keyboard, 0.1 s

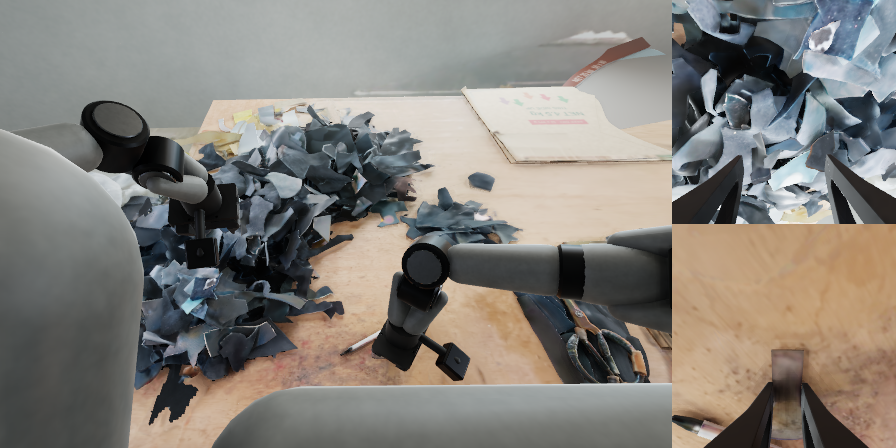R 111 616 257, 0 100 0, -54 0 -84, 17. L -215 436 410, -7 96 26, -98 -3 -18, 52. Base. Camera 628, 0 72 70, 100 0 0

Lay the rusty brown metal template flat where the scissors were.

R> a1 r2 s7 k1 x17 L> z2
